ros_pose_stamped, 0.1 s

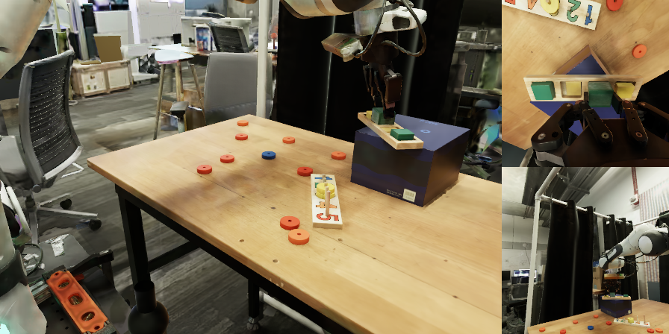R 773 -102 162, 17 -11 -98, 54 84 0, 39. Camera 12 -583 397, 58 71 -40, 78 -63 0
pose: {position: {x: 0.7730, y: -0.1020, z: 0.1617}, orientation: {x: 0.281, y: 0.954, z: -0.029, w: 0.099}}
gripper: {position: 0.0391}

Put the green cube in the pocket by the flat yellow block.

pose: {position: {x: 0.7719, y: -0.1027, z: 0.1587}, orientation: {x: 0.280, y: 0.955, z: -0.030, w: 0.099}}
gripper: {position: 0.0000}
